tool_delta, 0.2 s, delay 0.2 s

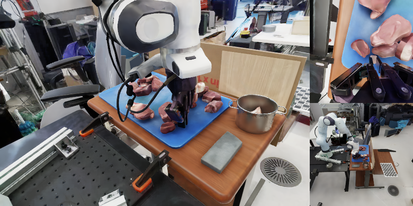R 41 329 406, 0 100 0, 51 0 86, 12. Camera 358, -6 54 84, 99 11 0

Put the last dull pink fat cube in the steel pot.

R498500476500500498501
